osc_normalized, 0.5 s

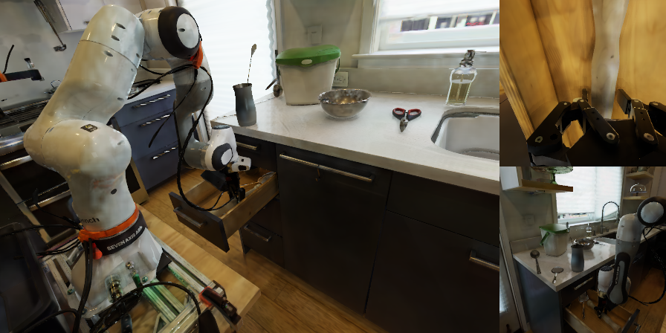R 447 94 -283, 0 0 -100, 18 98 0, 52. Camera -89 -562 369, 61 61 -50, 65 -75 -13

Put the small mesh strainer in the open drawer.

[-0.013, 0.013, 0.266, -0.003, 0.000, -0.001, -0.16]
